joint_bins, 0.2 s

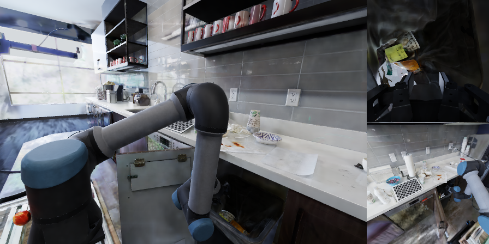R joints -204 -24 118 -223 -74 -92, 619 -52 -254, 67 0 -75, 72 -27 64, 40. Camera 18 -424 294, 63 75 -22, 77 -64 3

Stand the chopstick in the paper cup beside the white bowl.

122 108 155 122 132 123 120
